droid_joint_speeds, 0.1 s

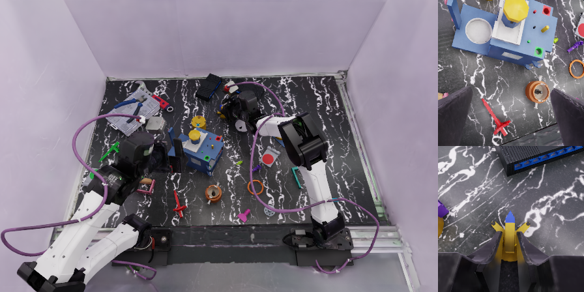R joints 28 135 85 27 -12 -4, 534 16 42, 70 60 -38, 65 -76 -1, 15. L joints -30 43 52 -44 -5 -21, 207 182 231, 74 -34 -58, -24 -94 25, 86. Camera -178 29 962, 50 1 -87, -1 -100 -1

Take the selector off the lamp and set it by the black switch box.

[0.00, -0.01, -0.01, 0.00, 0.00, 0.00, 1.00, 0.00, 0.00, 0.00, 0.00, 0.00, 0.00, 0.00]
